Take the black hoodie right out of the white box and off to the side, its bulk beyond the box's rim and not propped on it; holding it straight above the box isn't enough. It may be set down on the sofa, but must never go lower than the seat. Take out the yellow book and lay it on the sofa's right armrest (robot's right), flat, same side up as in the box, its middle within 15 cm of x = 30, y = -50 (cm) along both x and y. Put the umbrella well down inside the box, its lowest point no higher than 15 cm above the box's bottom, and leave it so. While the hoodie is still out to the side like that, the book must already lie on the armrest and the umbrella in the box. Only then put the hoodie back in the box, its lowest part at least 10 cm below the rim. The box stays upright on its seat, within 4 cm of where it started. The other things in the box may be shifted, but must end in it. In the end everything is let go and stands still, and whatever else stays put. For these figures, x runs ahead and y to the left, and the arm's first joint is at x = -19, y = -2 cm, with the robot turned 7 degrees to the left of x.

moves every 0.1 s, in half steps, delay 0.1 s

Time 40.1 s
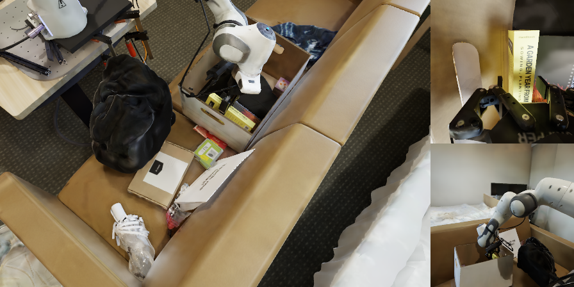C564 R506723394469594484550530581060e441583435

R503502499
hold
hold
hold
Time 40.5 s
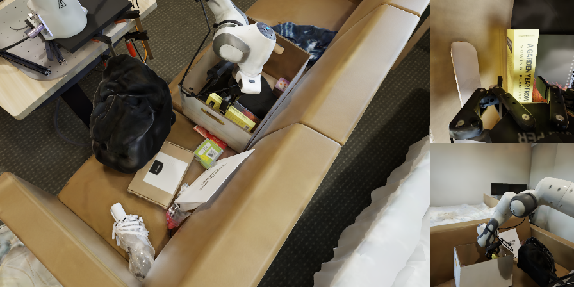C564 R506723394470594485551529581060e441583435

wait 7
R499508502
R499514502
R498518504
R498524504
R498526504
R500526504
R503520503500500500460
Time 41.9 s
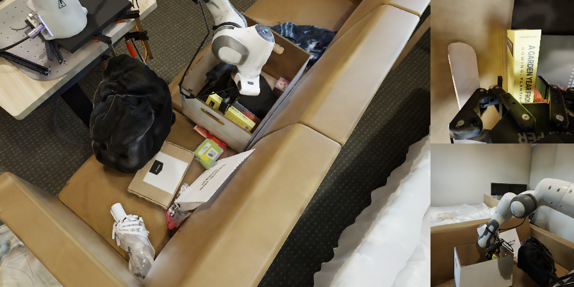C564 R505726394470594485551529581060e441584435

R506516502500500500460
R508510501500500500460
R510508502500500500460
R510508502500500500460
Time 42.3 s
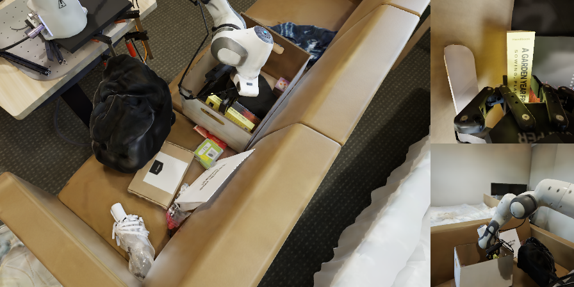C564 R505727394470594485551529581043e442585435

R510508502500500500460
R508508501500500500460
R508508501
R504508502
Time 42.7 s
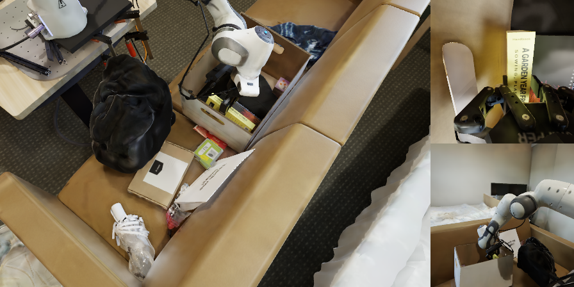C564 R506727395470594485550529581043e442585435

R502506501
R500506500
R500506500
R498506499
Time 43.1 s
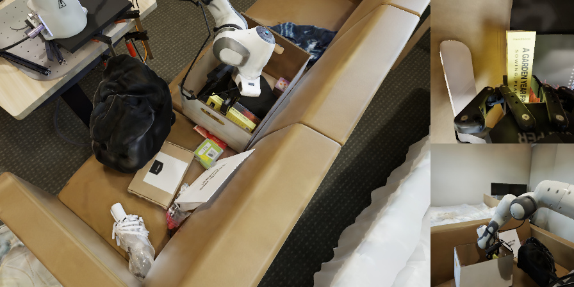C564 R506727395470594485550529581043e442586435

R498506499
R498506499
R498506499
R498506499
R498506499
R498506499
R498484506
R498464510
R498436510
R498406510
R494356504
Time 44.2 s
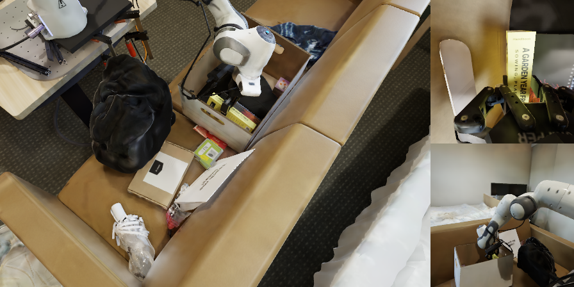C564 R507725395470594485550529581043e441584435

R487316499
R476282494
R465266490
R457262488
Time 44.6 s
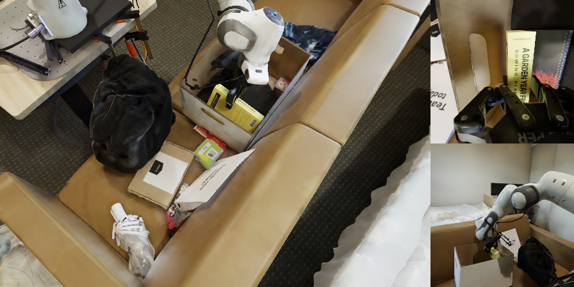C564 R512707393472595485551528581043e440573436

R451266488
R450272490
R450278490
R444288485
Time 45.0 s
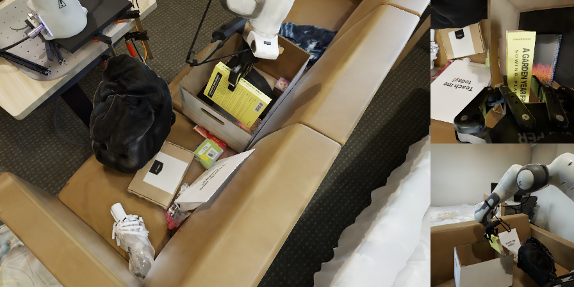C564 R512674390472595486552528581043e432553437

R439298480496498505490
R421320471493498506490
R407340463489496506490
R385366453486496507490
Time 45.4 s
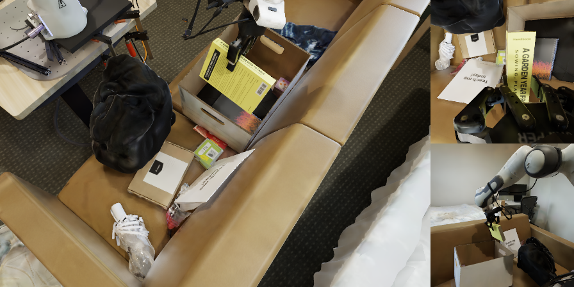C564 R508649385471595484551529581043e424540438

R368386448483496508490
R344410442480496511490
R329428438478494510490
R313448433475492509490
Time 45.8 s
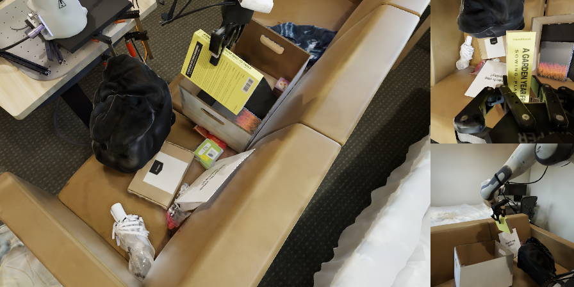C564 R493637375467591476549538578043e415530439

R305462432473492506490
R298472433472492505490
R296476437472494503490
R299478440473494502490
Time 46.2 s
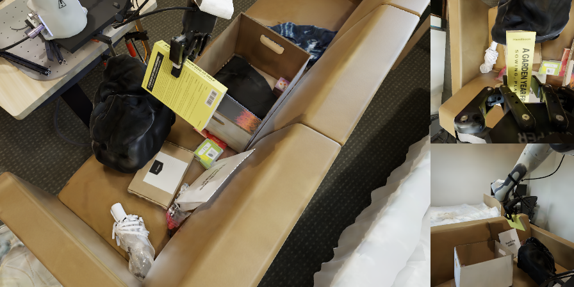C564 R472635362462586465544550575043e405522439

R305478443473494502490
R309478443474492500490
R314480442474492500490
R316482443475492498490
